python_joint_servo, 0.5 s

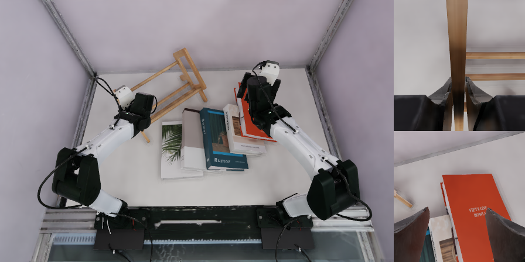R joints 23 82 66 -8 33 20, 421 -210 258, 92 -19 -34, -23 -97 -10, 69. L joints -20 90 61 -23 -46 -42, 384 279 144, 64 53 -56, 63 -77 0, 11. Camera -139 -19 965, 48 3 -88, 0 -100 -4
right.servo_j([0.409, 1.425, 1.146, -0.148, 0.570, 0.355])
right.gripper.move(0.069)
left.servo_j([-0.349, 1.570, 1.062, -0.403, -0.799, -0.732])
left.gripper.move(0.011)

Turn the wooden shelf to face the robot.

right.servo_j([0.409, 1.425, 1.146, -0.147, 0.571, 0.355])
right.gripper.move(0.068)
left.servo_j([-0.245, 1.564, 1.099, -0.320, -0.693, -0.464])
left.gripper.move(0.000)
